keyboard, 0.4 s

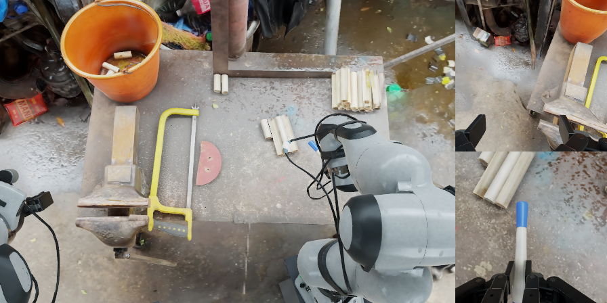R 315 1305 411, -21 94 26, 78 0 63, 18. L -449 975 216, -12 88 45, 95 -3 31, 90. Camera 1372, 0 95 32, 100 0 0

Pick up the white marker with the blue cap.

R> r1 x18
